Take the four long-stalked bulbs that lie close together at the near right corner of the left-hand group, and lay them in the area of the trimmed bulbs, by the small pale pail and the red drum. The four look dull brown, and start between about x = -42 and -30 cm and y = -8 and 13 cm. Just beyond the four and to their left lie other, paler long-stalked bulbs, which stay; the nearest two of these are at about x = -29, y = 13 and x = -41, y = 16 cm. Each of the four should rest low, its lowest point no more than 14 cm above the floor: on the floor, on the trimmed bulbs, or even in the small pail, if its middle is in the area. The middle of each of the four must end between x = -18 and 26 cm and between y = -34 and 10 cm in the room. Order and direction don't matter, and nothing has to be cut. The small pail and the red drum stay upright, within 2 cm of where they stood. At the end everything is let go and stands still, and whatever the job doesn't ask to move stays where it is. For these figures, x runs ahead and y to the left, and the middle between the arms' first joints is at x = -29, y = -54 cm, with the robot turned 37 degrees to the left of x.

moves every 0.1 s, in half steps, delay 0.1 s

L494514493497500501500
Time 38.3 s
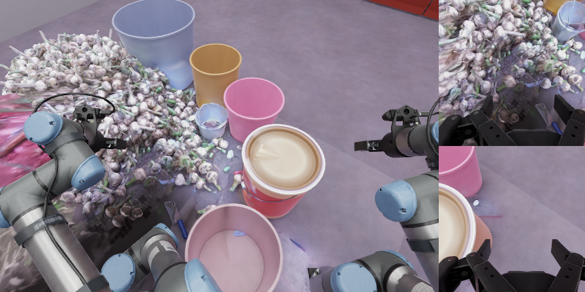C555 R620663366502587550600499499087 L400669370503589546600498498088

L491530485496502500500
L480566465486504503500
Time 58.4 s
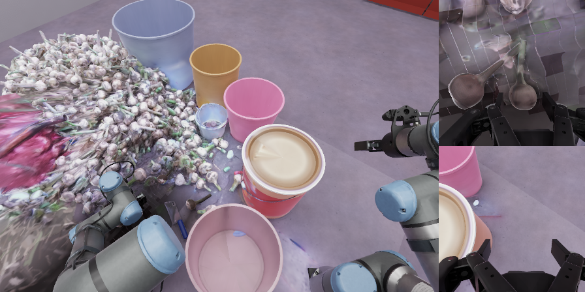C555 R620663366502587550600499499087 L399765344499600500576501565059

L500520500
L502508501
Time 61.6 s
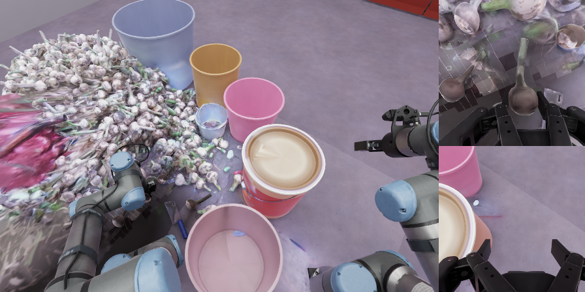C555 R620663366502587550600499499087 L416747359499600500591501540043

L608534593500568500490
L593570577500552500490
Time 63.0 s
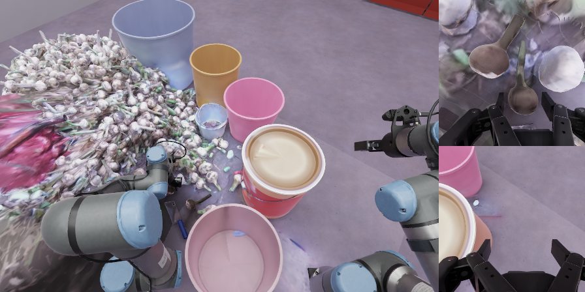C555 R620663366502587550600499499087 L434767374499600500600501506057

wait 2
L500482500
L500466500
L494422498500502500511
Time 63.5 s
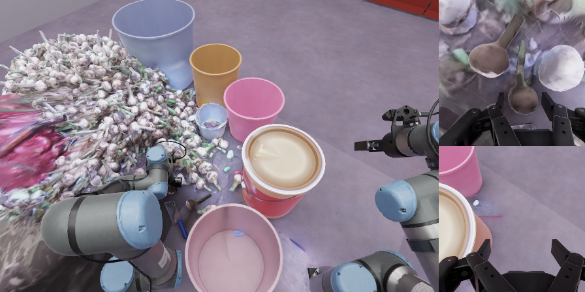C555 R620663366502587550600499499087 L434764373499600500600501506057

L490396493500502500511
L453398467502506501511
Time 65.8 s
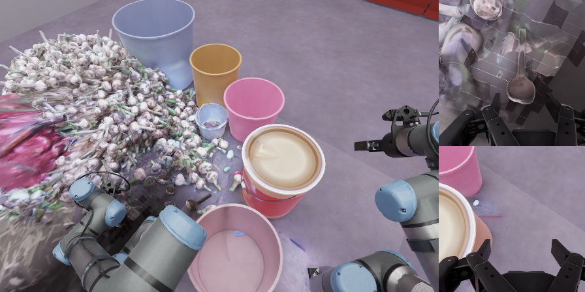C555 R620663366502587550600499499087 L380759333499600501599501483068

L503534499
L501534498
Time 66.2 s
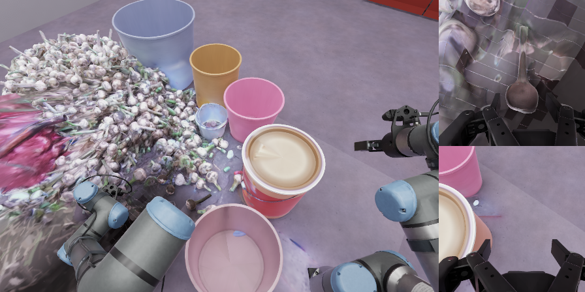C555 R620663366502587550600499499087 L380764333499600500599501483068

L501520498
L501510498
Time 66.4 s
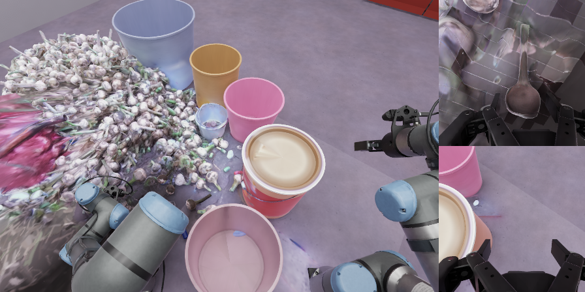C555 R620663366502587550600499499087 L380767333500600500599501483068

hold
hold
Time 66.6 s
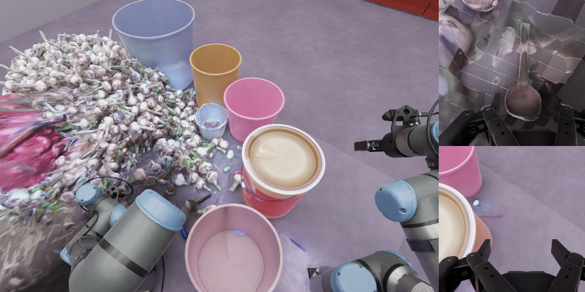C555 R620663366502587550600499499087 L380767333500600500599501483068

L500498500500502500491
L500498500500502500491
L500496500500502500485
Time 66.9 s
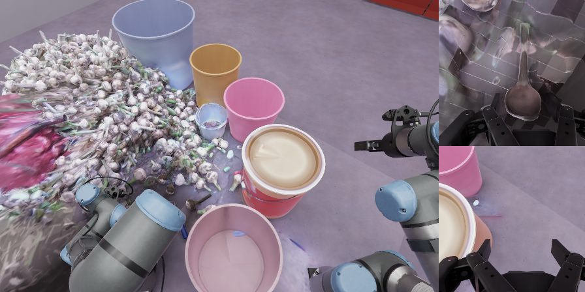C555 R620663366502587550600499499087 L380767333500600500598500482060

L500496500500500500493
L500494500500500500486
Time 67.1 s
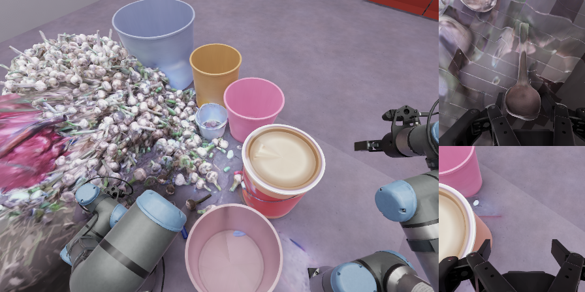C555 R620663366502587550600499499087 L380766333500600500598500482053

L500494500500500500491
L500490500500500500460
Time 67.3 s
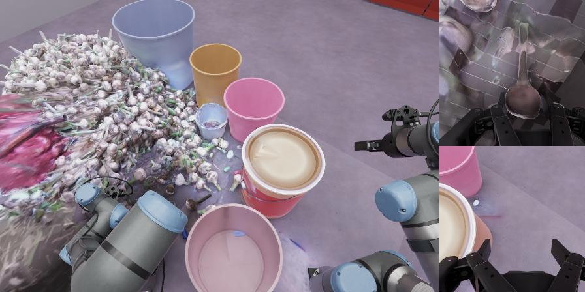C555 R620663366502587550600499499087 L381766333500600500598500482051

L499484502500500500460
L499472502500500500460
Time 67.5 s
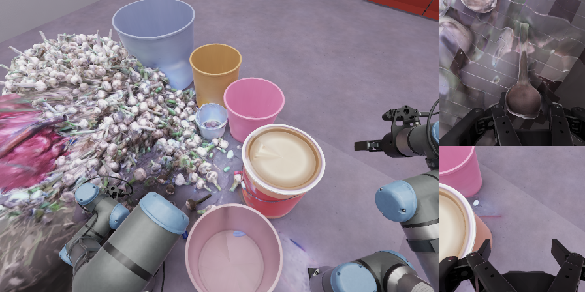C555 R620663366502587550600499499087 L381764333500600500598500482051

L499462502500500500460
L506436502
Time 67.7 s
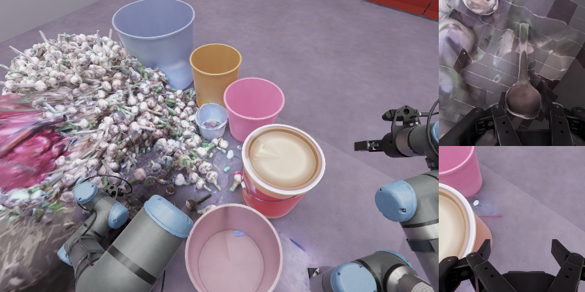C555 R620663366502587550600499499087 L381760333500600500598500482051

L509418504
L514422508
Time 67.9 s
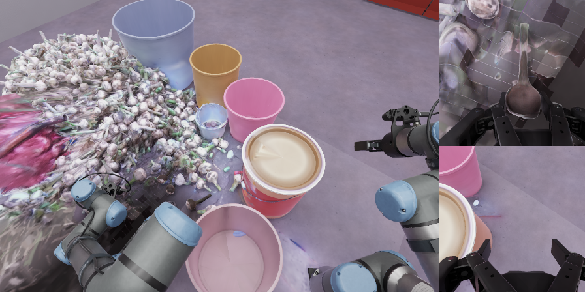C555 R620663366502587550600499499087 L381755334500600500598500482051

L514444508
L511474505
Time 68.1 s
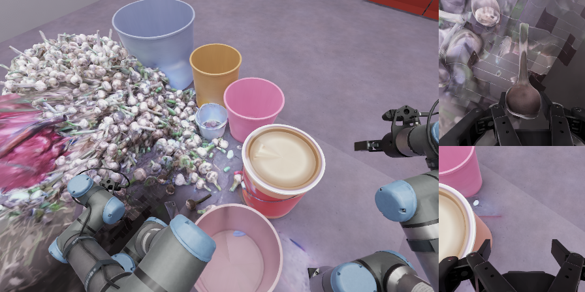C555 R620663366502587550600499499087 L383749334500600500598500482051

L504488502
hold
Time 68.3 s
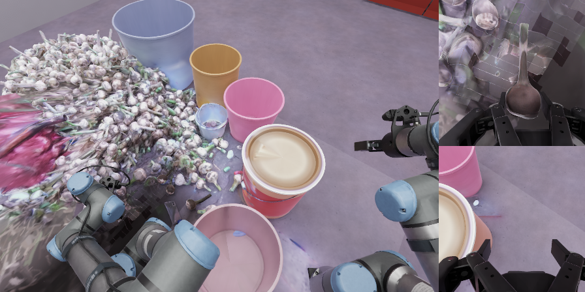C555 R620663366502587550600499499087 L383748335500600500598500482051

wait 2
L518500508499506502490
L537500516500512500490
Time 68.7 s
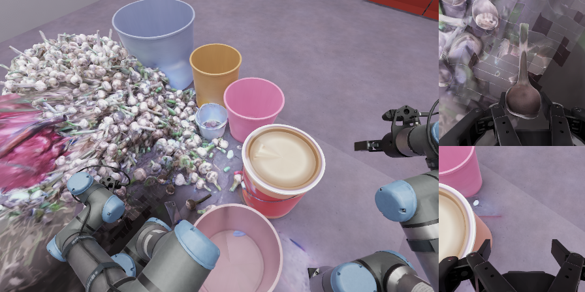C555 R620663366502587550600499499087 L384748335500600500598500482051

L578498536500532500490
L608498549500548500490
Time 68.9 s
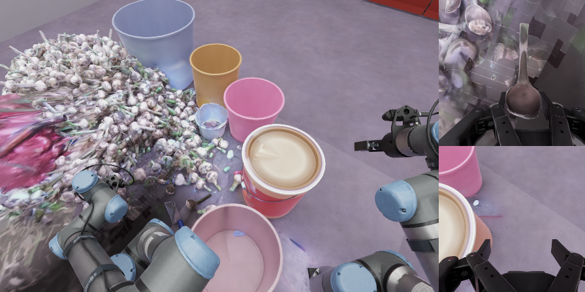C555 R620663366502587550600499499087 L389748337500600500597500475051

L636496563500572500490
L639498567500584500490
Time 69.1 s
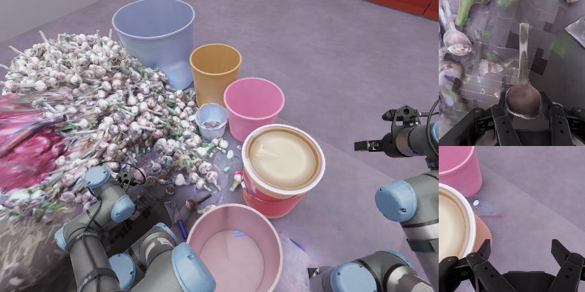C555 R620663366502587550600499499087 L401747343499600500590501456051

L643496568500594500490
L645498567500594500490
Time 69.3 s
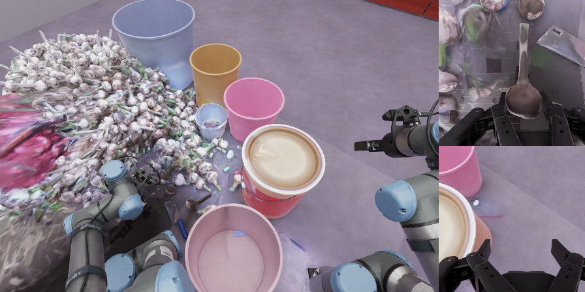C555 R620663366502587550600499499087 L417747350500600500568500427051

L643498566500588500490
L643498566500584500490
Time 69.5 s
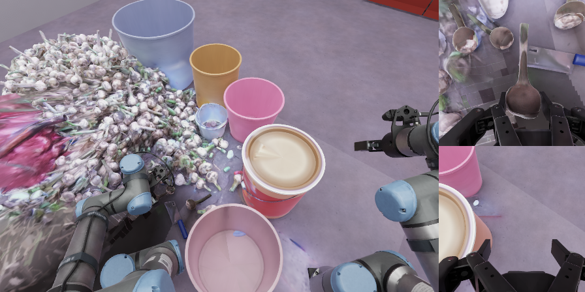C555 R620663366502587550600499499087 L427747355500600500551500414051

L623534558500564500490
L603570549500548500490
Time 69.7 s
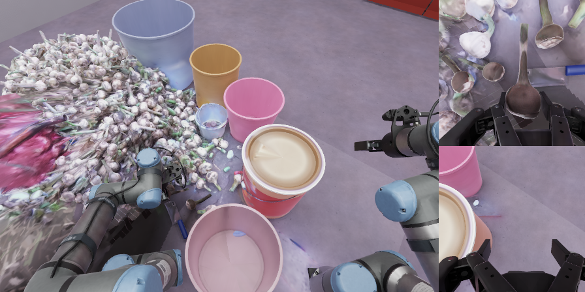C555 R620663366502587550600499499087 L441750362500600501526501404051

L556594526500522500490
L526588511500510500490
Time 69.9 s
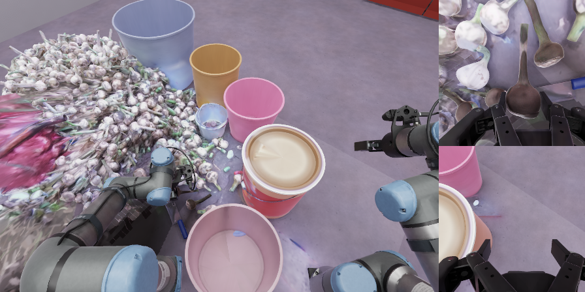C555 R620663366502587550600499499087 L446756364500600501520501402051

L501562498
L501544498
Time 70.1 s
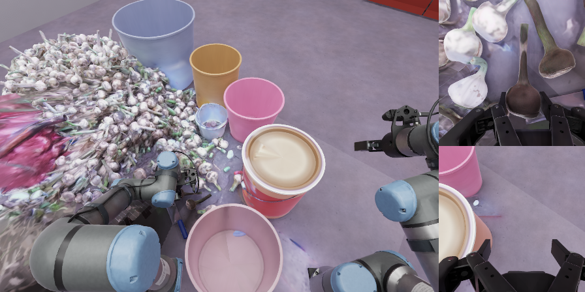C555 R620663366502587550600499499087 L446763364500600501520501402051

L501518498
L500512500
